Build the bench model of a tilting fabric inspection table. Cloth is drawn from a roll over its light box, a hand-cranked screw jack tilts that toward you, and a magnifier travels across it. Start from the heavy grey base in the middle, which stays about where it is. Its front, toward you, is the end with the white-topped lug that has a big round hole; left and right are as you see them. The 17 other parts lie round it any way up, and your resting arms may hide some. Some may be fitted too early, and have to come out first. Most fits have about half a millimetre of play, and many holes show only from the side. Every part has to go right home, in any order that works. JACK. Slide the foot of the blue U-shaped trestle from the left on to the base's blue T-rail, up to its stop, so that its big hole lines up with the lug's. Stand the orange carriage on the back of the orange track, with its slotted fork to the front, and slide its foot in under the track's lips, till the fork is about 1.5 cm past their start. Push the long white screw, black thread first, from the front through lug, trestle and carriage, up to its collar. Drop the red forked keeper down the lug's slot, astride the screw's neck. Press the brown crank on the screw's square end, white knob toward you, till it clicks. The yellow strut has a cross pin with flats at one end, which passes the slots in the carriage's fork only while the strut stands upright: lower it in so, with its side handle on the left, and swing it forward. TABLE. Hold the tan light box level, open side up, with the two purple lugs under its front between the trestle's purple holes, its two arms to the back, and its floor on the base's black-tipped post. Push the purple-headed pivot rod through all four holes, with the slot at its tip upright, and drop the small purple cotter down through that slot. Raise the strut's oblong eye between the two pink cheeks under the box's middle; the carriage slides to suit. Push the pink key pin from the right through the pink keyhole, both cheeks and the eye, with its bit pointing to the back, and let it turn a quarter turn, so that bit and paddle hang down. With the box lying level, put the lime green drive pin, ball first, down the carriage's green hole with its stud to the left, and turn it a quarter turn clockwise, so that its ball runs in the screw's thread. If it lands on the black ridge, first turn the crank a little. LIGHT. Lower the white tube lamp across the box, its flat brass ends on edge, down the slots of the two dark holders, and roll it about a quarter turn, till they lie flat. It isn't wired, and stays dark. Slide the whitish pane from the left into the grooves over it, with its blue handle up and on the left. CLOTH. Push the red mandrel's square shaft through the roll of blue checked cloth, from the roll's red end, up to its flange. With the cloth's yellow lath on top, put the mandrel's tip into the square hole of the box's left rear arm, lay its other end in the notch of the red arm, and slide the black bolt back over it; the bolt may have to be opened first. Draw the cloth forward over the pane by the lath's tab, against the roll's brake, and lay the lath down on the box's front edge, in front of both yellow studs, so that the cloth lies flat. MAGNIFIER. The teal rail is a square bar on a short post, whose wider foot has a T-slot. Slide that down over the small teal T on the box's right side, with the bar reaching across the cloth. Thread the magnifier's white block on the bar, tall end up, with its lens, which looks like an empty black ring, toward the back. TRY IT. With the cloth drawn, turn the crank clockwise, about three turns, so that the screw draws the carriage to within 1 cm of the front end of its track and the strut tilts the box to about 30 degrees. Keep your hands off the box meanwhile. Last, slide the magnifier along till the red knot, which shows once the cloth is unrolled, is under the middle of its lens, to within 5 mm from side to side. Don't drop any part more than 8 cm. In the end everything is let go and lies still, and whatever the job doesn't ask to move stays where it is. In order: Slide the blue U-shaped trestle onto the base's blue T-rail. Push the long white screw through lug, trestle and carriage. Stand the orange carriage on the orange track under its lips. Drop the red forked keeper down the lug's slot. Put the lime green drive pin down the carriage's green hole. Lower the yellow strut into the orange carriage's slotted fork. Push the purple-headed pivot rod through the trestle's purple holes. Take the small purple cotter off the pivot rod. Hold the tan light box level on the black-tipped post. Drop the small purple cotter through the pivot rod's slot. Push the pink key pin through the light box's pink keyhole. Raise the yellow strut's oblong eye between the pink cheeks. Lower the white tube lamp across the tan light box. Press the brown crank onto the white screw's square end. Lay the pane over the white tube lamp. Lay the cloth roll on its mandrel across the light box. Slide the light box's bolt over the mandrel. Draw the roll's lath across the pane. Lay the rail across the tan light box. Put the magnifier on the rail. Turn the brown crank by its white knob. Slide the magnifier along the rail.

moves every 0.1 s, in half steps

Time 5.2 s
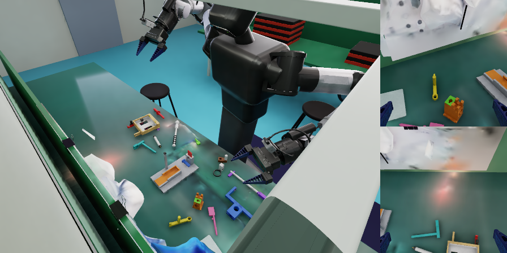C540 R444595489444558440427500568104e523562580 L543655370406524476474497597103e656596413

L512516496501494498460
L524534492502490497460
L535550489503486492460
L542554486503482492465
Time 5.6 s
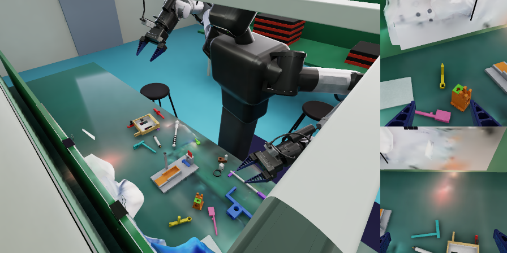C540 R444595489444558440427500568104e523562580 L549662368409527468467498594050e656598418

L541554488504482493478
L541554488504484493492
L540556485503484492500
L539554487503484492500
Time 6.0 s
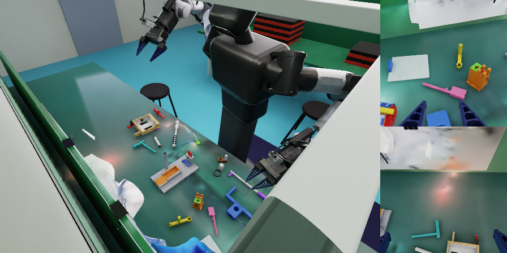C540 R444595489444558440427500568104e523562580 L557673365415532458455498589035e654603425

L539554487503482492500
L542556486503482492500
L539554487504484493500
L539554487504484493500
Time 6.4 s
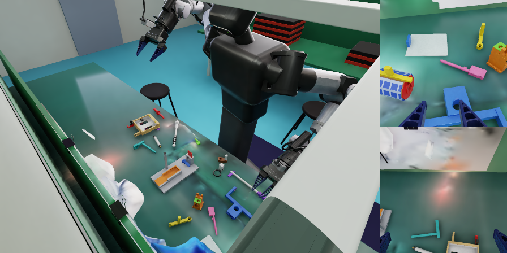C540 R444595489444558440427500568104e523562580 L566684362423538449444499583035e652608431

L539554487503482492500
L535550489502484494500
L522532495502490497500
L509528494
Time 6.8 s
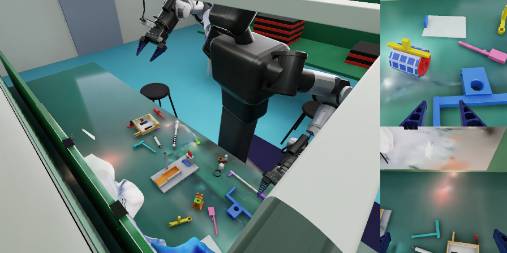C540 R444595489444558440427500568104e523562580 L572692359429541442437500578035e649612435

L503530492501496498500
L500528493
L500524496
L500518496501498498500
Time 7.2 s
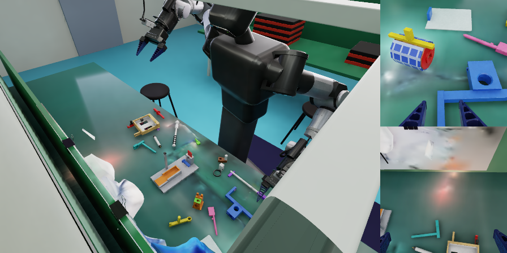C540 R444595489444558440427500568104e523562580 L572697358431542441435500576035e648616434

L499516497
L499514497
L499512497
L498512499500498500500
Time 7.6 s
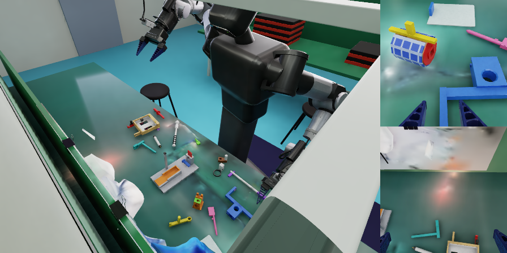C540 R444595489444558440427500568104e523562580 L573700357432543441435500576035e647618434

L498512499
L498508499
hold
hold
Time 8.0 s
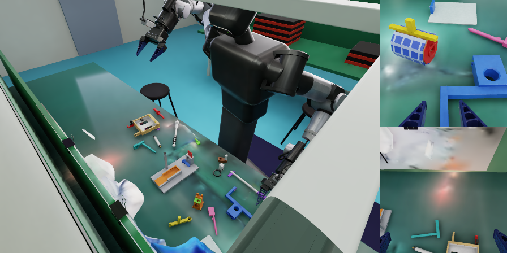C540 R444595489444558440427500568104e523562580 L573701357432543440434500575035e646620434

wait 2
L492520497
L486534491
L486536491
L493520496
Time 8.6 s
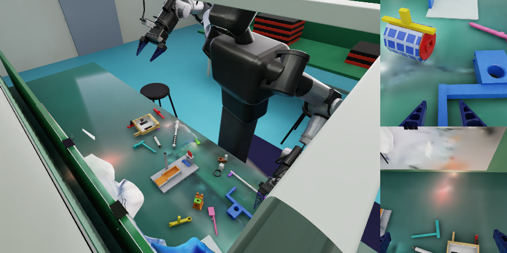C540 R444595489444558440427500568104e523562580 L570707355432543440434500575035e643624432

L495516497
L494518494
L492518495
L493514496
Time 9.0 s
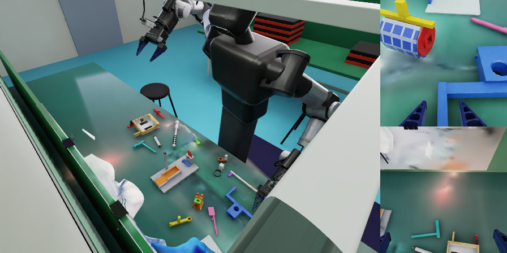C540 R444595489444558440427500568104e523562580 L569710354432543440434500575035e642627431

L495510497
L497510498
L497512498
L495512497
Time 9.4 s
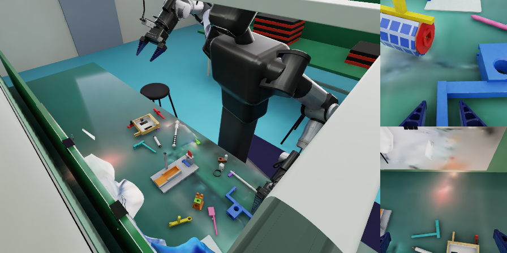C540 R444595489444558440427500568104e523562580 L569712354432543440434500575035e640628430

L497508498
L498502499500498500466
L500500500500498500466
L500500500500500500481
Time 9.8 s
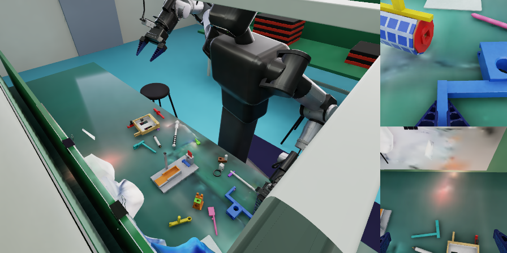C540 R444595489444558440427500568104e523562580 L568713354432543440434500575010e640629430

L501500498500500500491
L501500498500500500491
L501500498500500500491
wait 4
R508520495496496495466 L500476500
R514540490494492491466 L500454500
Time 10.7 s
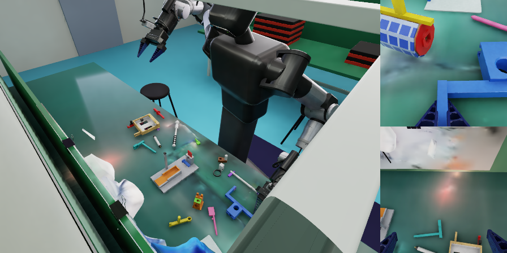C540 R445597488446558438425502567083e523562580 L568710354432543440434500575010e641627430

R520558487492490486479 L493450503508502503491
R524564484491488485500 L486458508517504504491
R524566484491490485500 L481462514519506503491
R523566482491490487500 L479478518522506502491
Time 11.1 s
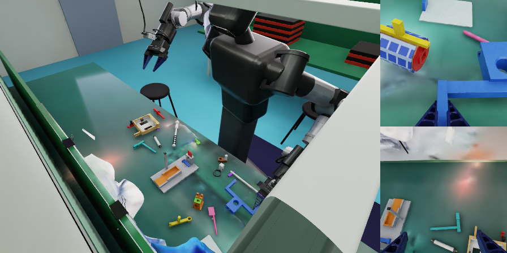C540 R449610485457558431421513560070e523565581 L566702354430548447435490576010e647619424

R527566477492488490500 L478492517525506502492
R527564477490486489500 L477498518523508501492
R528562475490486489500e480522502 L475498520523508501491
R525562476491488492500 L474500519523508501491
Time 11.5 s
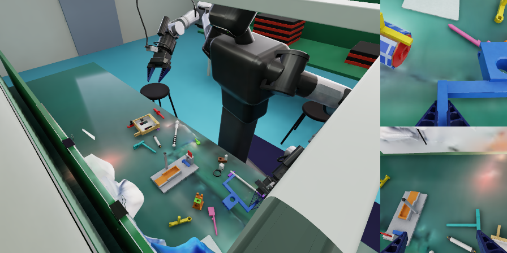C540 R455623480468556423416522550070e519568581 L562702357428556460439476575010e650613412

R526560474490488494500 L474498519522510500491
R527560472490488494500 L474500522524510496491
R528560471492488495500 L473500523524510496491
R528558471492488495500 L472498522522510495491
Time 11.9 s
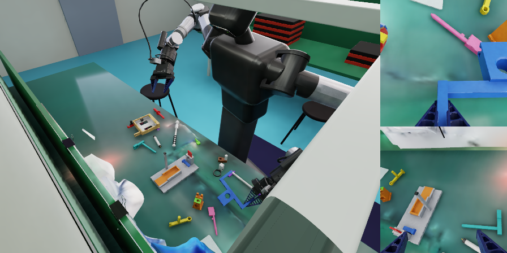C540 R461636474478551417413527540070e513573581 L557702361428564475443465574010e649607396

R530558472493488496500 L475500524521510492491
R532558473493490496500 L474498526520512491491
R533554471493488496500 L476500527520512491491
R534554472495488497500 L476500527519510488491
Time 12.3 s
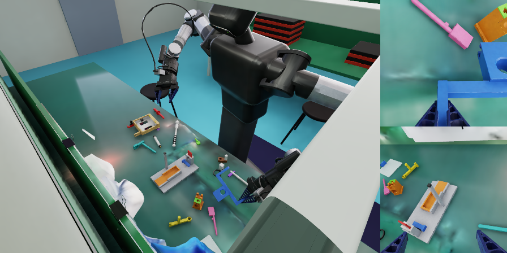C540 R467647468486547413410531531070e506580579 L552702365431572490445457572010e642600380

R535554470497488498500 L477500528519510486491
R537554471498488496500 L476496530517512485491
R534554472498488496500e483564489 L479498529515512484491
R535554470500486496500e487568487 L478496531515512484491
